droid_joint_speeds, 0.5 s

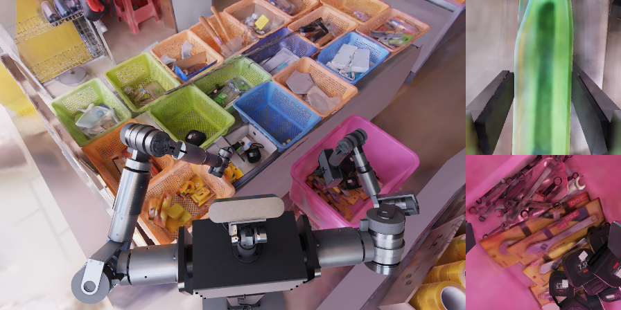R joints 137 -52 -109 -100 57 128 -61, 383 -415 -7, 2 3 -100, 100 2 2, 80. L joints -35 111 54 -95 -80 30 -68, 547 -2 50, 54 -11 -83, -72 -58 -38, 33. Camera -150 36 1176, 51 -3 -86, -9 -100 -2

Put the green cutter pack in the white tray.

[0.00, 0.00, 0.00, 0.00, 0.00, 0.00, 0.00, 0.00, 0.01, 0.00, 0.00, 0.00, -0.01, 0.01, 0.01, 0.35]
